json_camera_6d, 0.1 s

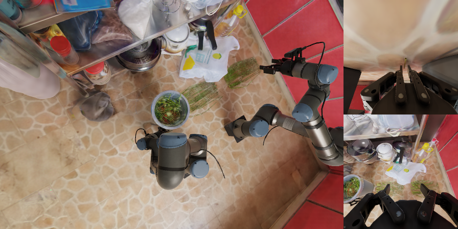R 523 -282 1002, -44 -38 81, 85 -45 26, 88. L -31 139 1412, 53 -17 83, -31 -95 0, 18. Camera 1404, 24 -8 -97
{"right": {"position": [0.523, -0.282, 1.002], "rotation": [-0.267, -0.808, -0.525, 0.855, -0.450, 0.258], "gripper": 0.088}, "left": {"position": [-0.031, 0.139, 1.412], "rotation": [-0.787, 0.260, 0.559, -0.313, -0.950, 0.000], "gripper": 0.018}}

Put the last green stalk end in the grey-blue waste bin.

{"right": {"position": [0.523, -0.282, 1.002], "rotation": [-0.267, -0.808, -0.525, 0.855, -0.450, 0.258], "gripper": 0.088}, "left": {"position": [-0.031, 0.140, 1.415], "rotation": [-0.787, 0.260, 0.559, -0.314, -0.950, 0.000], "gripper": 0.017}}
